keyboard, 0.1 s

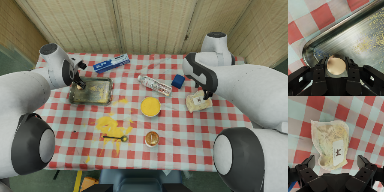R 304 770 322, 9 94 -34, 25 -35 -90, 85. L -380 829 398, 0 100 -1, 85 0 -53, 36. Camera 865, 0 93 37, 100 0 0

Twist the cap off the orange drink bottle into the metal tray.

R> f3 w1 L> s1 x30
